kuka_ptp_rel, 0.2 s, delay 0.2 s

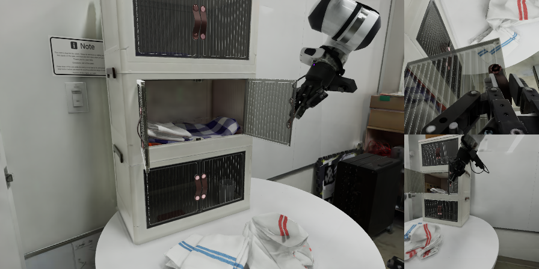R joints -24 8 -8 -111 35 105 -121, 530 -169 410, 16 55 -82, -97 25 -2, 20. Camera 48 490 524, 82 -53 -23, -55 -84 0

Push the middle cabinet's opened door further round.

PTP_REL {A1 -0.09, A2 -0.01, A3 0.10, A4 -0.01, A5 -0.02, A6 0.01, A7 0.00}
GRIP(0.2)
